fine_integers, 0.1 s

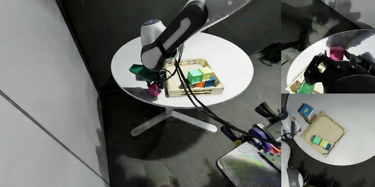R 623 283 43, -2 -1 -100, 94 33 -3, 75. Camera 139 542 568, 66 -24 -71, -42 -90 -9
62331,28344,4313,-18058,-25528,339,7468

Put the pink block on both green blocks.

62680,28543,4374,-18145,-25608,-58,7422
